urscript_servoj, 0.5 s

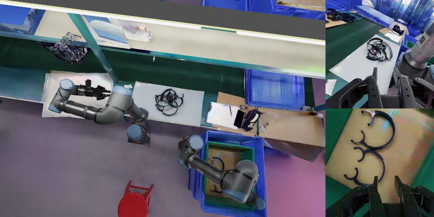R joints -203 -130 -106 -45 96 -143, -307 -710 -98, 17 13 -98, 48 -88 -3, 35. L joints -8 -99 -92 -144 71 150, 255 482 326, 20 -89 -41, -88 -35 32, 34. Camera -108 0 1429, 27 4 -96, 16 -99 0
servoj([-3.5421, -2.2677, -1.8482, -0.7874, 1.6757, -2.4898]) # right
rq_move(153) # right
servoj([-0.1478, -1.7262, -1.6019, -2.5058, 1.2390, 2.6120]) # left
rq_move(155) # left

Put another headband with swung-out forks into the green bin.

servoj([-3.4562, -1.9145, -1.9705, -1.0265, 1.7295, -2.3091]) # right
rq_move(155) # right
rq_move(157) # left
